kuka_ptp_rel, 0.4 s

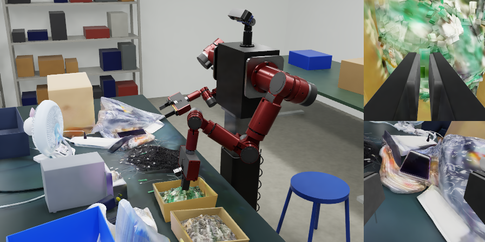R joints 52 -92 78 115 -51 -15 -153, 286 -440 136, 92 -2 -39, 10 -95 29, 78. L joints -112 -96 112 -100 -1 116 -17, 455 367 94, 14 -2 -99, -12 -99 1, 8. Camera 945 1676 884, -32 -88 -34, -94 34 0

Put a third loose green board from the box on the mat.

L: PTP_REL {A1 2.93, A2 -2.70, A3 5.10, A4 -1.76, A5 5.05, A6 -6.48, A7 -2.74}
L: GRIP(4.1)
